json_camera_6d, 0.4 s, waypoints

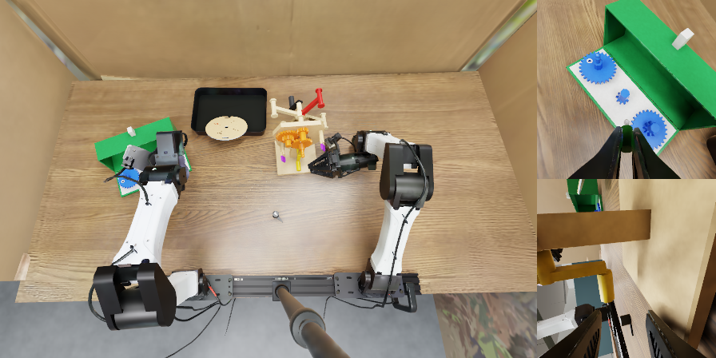R 145 -35 911, -96 17 24, 28 33 90, 33. L -330 -36 791, -63 -12 77, 33 -94 12, 9. Camera 893, -1 -33 -94
{"right": {"position": [0.145, -0.035, 0.911], "rotation": [-0.077, -0.930, 0.360, 0.284, 0.325, 0.902], "gripper": 0.033}, "left": {"position": [-0.330, -0.036, 0.791], "rotation": [-0.707, -0.329, -0.626, 0.327, -0.937, 0.124], "gripper": 0.009}}

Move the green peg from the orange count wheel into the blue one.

{"right": {"position": [0.144, -0.039, 0.905], "rotation": [-0.070, -0.933, 0.352, 0.270, 0.322, 0.907], "gripper": 0.034}, "left": {"position": [-0.382, -0.033, 0.797], "rotation": [-0.860, -0.057, -0.507, 0.024, -0.997, 0.071], "gripper": 0.003}}
